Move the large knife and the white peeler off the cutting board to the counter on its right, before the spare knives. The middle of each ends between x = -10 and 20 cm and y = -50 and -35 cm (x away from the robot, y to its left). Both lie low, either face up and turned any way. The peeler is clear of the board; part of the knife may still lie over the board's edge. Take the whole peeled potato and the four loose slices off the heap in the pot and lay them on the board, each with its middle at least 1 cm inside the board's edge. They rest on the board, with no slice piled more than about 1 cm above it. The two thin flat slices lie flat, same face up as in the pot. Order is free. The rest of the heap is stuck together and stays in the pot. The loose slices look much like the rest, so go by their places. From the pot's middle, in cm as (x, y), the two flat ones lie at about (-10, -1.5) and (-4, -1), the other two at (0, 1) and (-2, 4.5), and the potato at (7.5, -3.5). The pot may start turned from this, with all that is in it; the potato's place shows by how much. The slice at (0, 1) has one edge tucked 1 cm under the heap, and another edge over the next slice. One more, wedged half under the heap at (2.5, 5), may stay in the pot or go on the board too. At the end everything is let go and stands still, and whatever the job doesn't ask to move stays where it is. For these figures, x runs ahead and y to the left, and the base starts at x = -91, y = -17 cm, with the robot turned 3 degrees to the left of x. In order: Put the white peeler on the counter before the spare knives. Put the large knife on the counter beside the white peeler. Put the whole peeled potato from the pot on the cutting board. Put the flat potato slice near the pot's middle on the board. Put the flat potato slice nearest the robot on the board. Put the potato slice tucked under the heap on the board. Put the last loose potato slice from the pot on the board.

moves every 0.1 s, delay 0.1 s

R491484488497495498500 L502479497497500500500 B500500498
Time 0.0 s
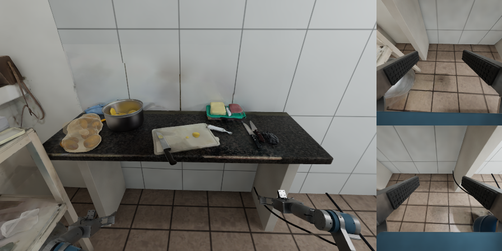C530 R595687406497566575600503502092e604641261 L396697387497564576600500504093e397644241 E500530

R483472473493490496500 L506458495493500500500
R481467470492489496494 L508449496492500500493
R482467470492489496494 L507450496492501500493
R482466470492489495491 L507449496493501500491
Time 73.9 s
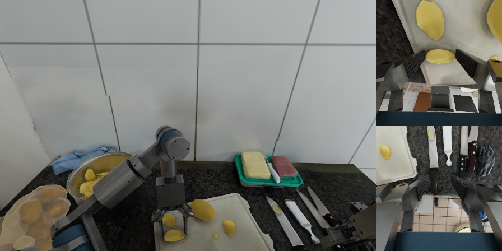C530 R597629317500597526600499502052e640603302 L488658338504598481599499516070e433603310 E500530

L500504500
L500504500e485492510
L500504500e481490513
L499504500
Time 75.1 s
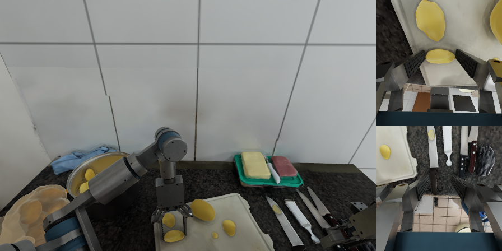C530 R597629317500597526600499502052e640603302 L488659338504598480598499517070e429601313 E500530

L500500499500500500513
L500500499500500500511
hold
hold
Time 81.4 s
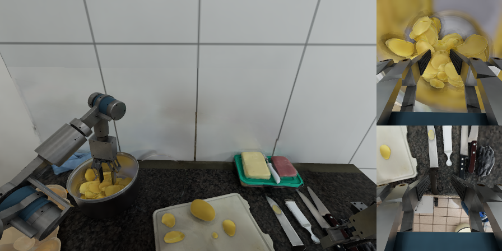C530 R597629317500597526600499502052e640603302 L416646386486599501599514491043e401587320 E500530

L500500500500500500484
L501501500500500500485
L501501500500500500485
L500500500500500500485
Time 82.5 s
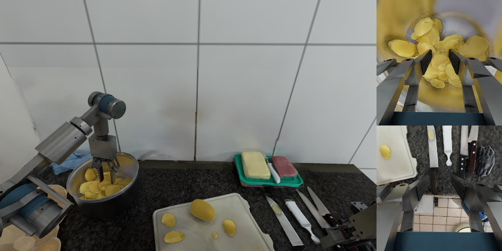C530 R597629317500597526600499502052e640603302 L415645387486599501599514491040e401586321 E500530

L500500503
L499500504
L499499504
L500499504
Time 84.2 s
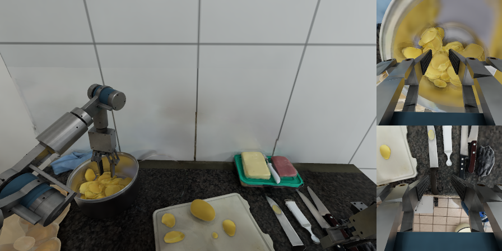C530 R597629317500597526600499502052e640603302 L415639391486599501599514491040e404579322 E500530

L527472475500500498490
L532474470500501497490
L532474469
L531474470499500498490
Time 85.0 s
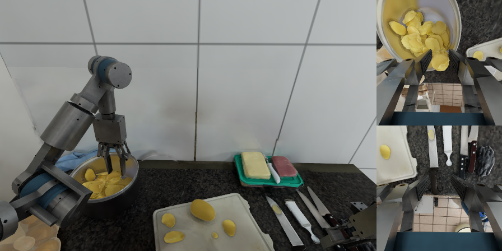C530 R597629317500597526600499502052e640603302 L438615368492600500599508492039e416578322 E500530

L532473470e510486501
L518484484
L506496496
hold
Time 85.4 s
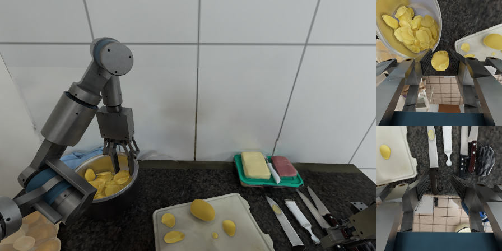C530 R597629317500597526600499502052e640603302 L449606360494600501599506491039e421575322 E500530

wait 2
L503507499e501506499
L512526494500499501490e505520496
L525549486501498503490e511538490
L539567474501499503490e516551483
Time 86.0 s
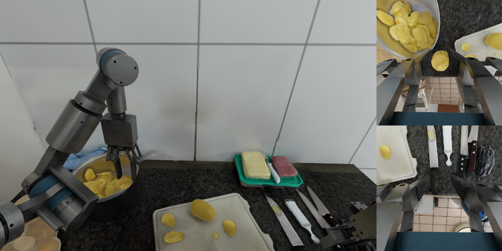C530 R597629317500597526600499502052e640603302 L452614358493600501599507493039e423581320 E500530

L550575461e519558476
L556575447500501499490e521559469
L559567437499502496490e520556464
L555553434498503493490e518547464
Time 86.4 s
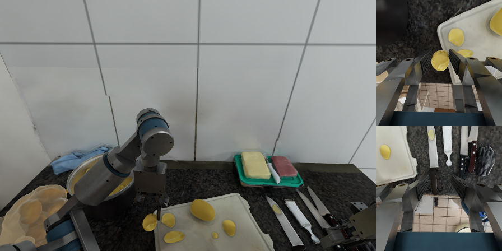C530 R597629317500597526600499502052e640603302 L473644340492600502599508494040e430603311 E500530

L545536443498502493490e514535469
L528520463498501496490e509520480
L511508485e504508492
L502502497
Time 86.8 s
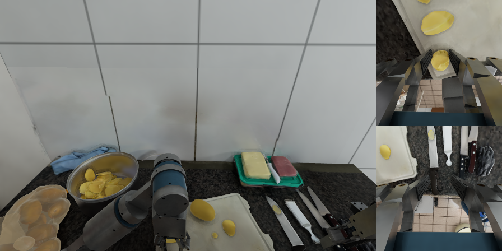C530 R597629317500597526600499502052e640603302 L489657321499600499600501491040e436616300 E500530

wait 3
L500502500
L500503500500501499490
L500504500e488497508
L500505499e487495510
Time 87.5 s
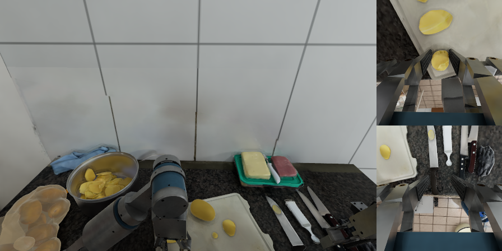C530 R597629317500597526600499502052e640603302 L490658321500600499600500491040e435616300 E500530

L499504500
L500500500
L500500500
hold
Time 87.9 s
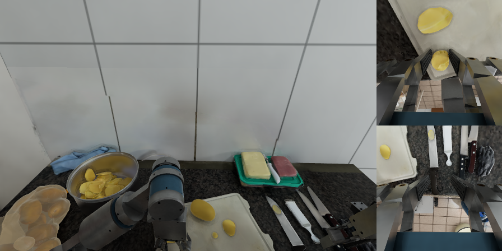C530 R597629317500597526600499502052e640603302 L490658321501600500600499491040e432615302 E500530

L500500500
L500498499
hold
L500500500500500500514
L500501500500500500513
L500500500500500500511
hold
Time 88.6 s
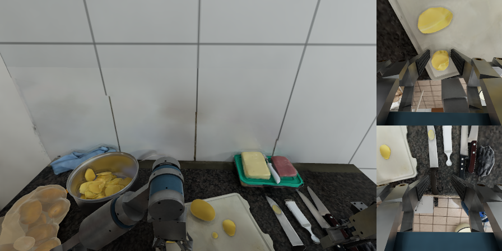C530 R597629317500597526600499502052e640603302 L490658321501600500600499491050e432615302 E500530

hold
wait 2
L500495500
L500489500
L500475500
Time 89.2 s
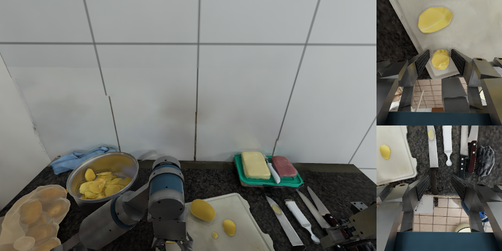C530 R597629317500597526600499502052e640603302 L489657321500600499600500491050e432614303 E500530

L500464500e503473519
L485465512501492500500e489472524
L467469525502485502500
L461471528503482502500
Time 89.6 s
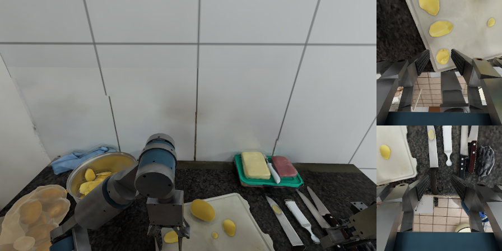C530 R597629317500597526600499502052e640603302 L485644324500600500600500499051e432605309 E500530

L462471527503481502500
L462471527502481502500e472473521
L462471527502482502500e466469523
L460470528503482502500
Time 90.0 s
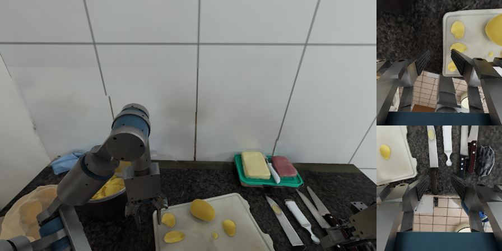C530 R597629317500597526600499502052e640603302 L469631335496600503596503527051e424598315 E500530

L461470527503482502500
L461471527502482502500e471469514
L462471527502481502500e466465514
L461470528503482502500
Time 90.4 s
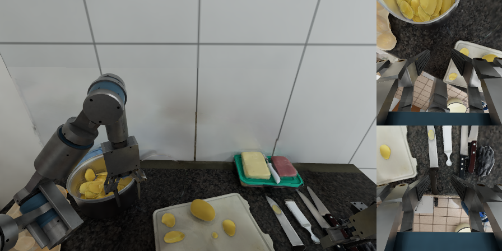C530 R597629317500597526600499502052e640603302 L452619346492600505585505552051e413586321 E500530

L461470527503482501500
L478483515501489501500
L494495505500497500500e492491502
Le494496501
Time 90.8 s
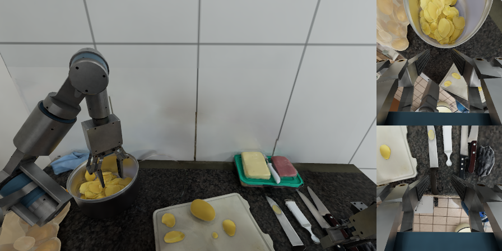C530 R597629317500597526600499502052e640603302 L440610354489599505573504568051e405576323 E500530

hold
hold
hold
L496506506500498500500e497505499
L486522521500494498500e489517496
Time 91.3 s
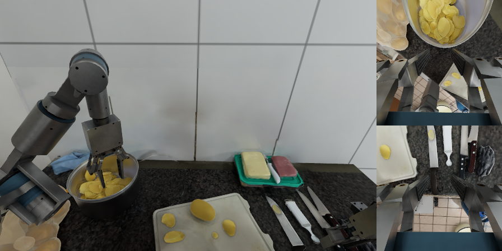C530 R597629317500597526600499502052e640603302 L440610354490599505573504568051e403577323 E500530

L468542538501489497500e480530492
L447557546501486499500e474539488
L433562542501486502500e473539485
L432556531502488505500e476533485
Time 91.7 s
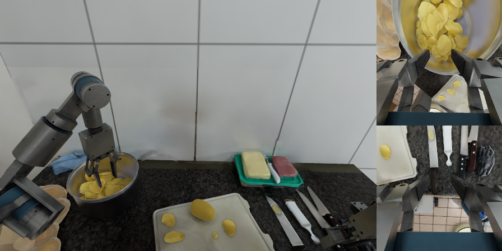C530 R597629317500597526600499502052e640603302 L424628370491599505562501578051e397587320 E500530

L451537517501493505500e484521489
L479515505500497502500e494508496
L496503501
hold
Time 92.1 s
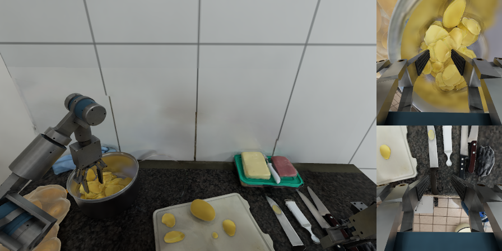C530 R597629317500597526600499502052e640603302 L407641375486599505555504584051e391596316 E500530

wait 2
L500501501
L500503501
L499504500
L499505500
L499505501
